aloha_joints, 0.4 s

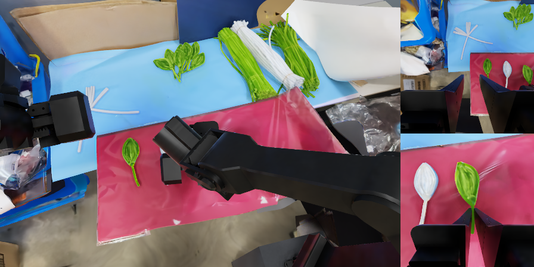R joints 39 85 40 -27 21 43, 261 -66 51, 46 -9 -88, -13 -99 3, 2. L joints -2 69 72 -64 -2 -4, 283 196 244, 49 2 -87, 4 -100 0, 25. Camera 37 5 581, 49 -12 -86, -22 -98 1
[-0.038, 1.197, 1.254, -1.110, -0.036, -0.064, 0.28, 0.685, 1.481, 0.704, -0.465, 0.372, 0.753, 0.03]

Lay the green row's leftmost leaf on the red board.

[-0.038, 1.197, 1.254, -1.110, -0.036, -0.064, 0.28, 0.673, 1.518, 0.669, -0.390, 0.363, 0.735, 0.00]
